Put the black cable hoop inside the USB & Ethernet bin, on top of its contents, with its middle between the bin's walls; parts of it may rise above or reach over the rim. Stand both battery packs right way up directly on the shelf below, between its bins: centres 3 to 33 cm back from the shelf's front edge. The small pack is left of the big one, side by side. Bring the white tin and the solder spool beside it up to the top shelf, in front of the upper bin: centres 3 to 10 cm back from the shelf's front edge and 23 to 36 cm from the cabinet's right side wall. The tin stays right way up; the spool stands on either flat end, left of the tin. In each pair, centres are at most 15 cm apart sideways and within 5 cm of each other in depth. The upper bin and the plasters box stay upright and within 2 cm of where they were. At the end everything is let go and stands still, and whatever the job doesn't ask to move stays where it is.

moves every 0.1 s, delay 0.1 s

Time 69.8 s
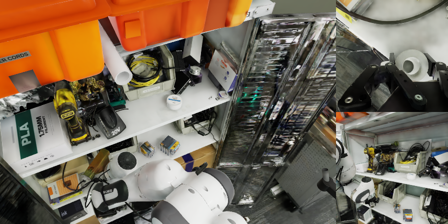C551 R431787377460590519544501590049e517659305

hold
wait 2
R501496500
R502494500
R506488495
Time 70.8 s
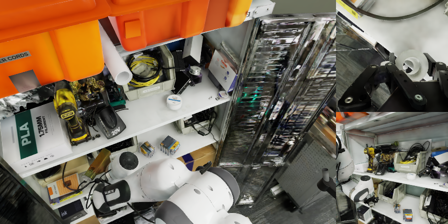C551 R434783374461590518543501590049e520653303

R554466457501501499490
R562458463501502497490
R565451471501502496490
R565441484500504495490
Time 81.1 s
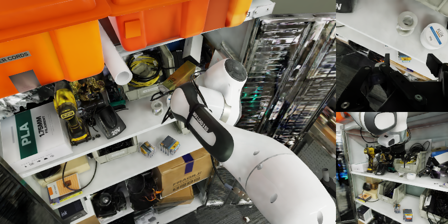C551 R507687401459586532562500578063e556618264

done
